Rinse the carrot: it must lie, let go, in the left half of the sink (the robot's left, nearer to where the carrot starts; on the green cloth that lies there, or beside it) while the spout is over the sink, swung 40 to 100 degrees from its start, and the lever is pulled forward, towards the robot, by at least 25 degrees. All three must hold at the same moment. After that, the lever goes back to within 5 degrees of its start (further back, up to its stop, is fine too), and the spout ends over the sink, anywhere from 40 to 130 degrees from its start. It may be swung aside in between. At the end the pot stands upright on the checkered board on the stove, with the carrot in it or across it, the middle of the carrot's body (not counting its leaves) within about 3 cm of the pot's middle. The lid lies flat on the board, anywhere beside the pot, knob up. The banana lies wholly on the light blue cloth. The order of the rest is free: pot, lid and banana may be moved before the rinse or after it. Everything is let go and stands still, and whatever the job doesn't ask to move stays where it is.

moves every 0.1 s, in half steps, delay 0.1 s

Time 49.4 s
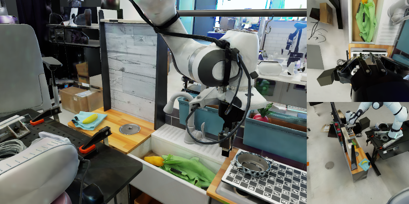C524 R554602382503600498549500587031e460468355

R418484538503474492500
R416482544503476492500
R418480546503476492500
R412482551503474492500
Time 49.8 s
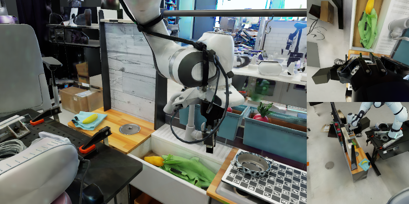C524 R545603388506600498541500591031e457462358

R426482541505478493500
R425482546505478493500
R424482547503480492500
R418484556503478492500e460456531
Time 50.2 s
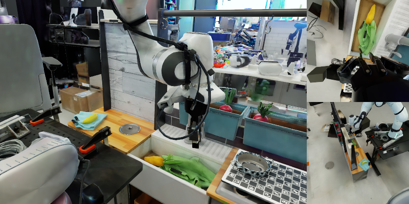C524 R535603395507600498533499594031e454458361

R431484547503482492500
R431484547503480492500
R431484547503478492500
R428484552502474489500
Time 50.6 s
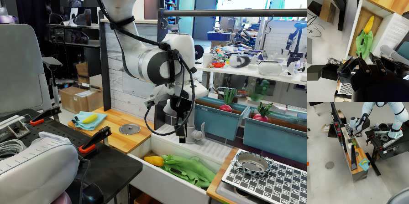C524 R525604404509600499524498597031e450456366

R441482540502478489500
R438482545502478489500
R436482548502476489500
R429484553502474489500
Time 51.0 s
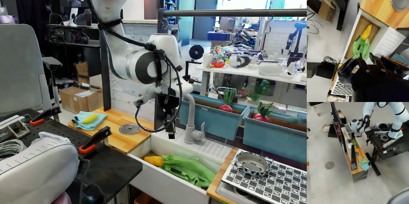C524 R516605412512599500513498599031e446454370

R441482544501480491500
R438484547503480492505
R439482550504480491505
R433484559504478491500
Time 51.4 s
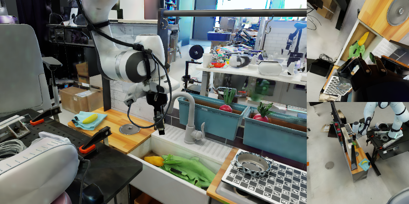C524 R507605420514599501502498600034e442453376

R444484546503482492500
R440484549503482492500
R439484553504480491500
R433484559504478491500
